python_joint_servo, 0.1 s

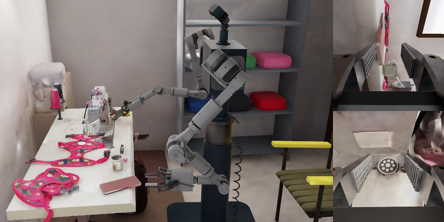R joints -107 95 119 -103 49 38 -33, 584 -483 27, 85 5 -53, 6 -100 1, 50. L joints 46 96 69 -87 0 136 89, 364 329 27, 100 -3 0, 0 0 100, 40. Torso joints 103. Base. Camera 329 1684 846, -3 -94 -34, -100 3 0
right.servo_j([-1.868, 1.664, 2.084, -1.804, 0.863, 0.669, -0.582])
right.gripper.move(0.050)
left.servo_j([0.794, 1.669, 1.205, -1.517, -0.002, 2.373, 1.559])
left.gripper.move(0.040)
torso.move(0.103)
base.move(0.000, 0.000, 0.000)

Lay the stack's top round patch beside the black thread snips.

right.servo_j([-1.863, 1.662, 2.079, -1.793, 0.865, 0.661, -0.585])
left.gripper.move(0.042)
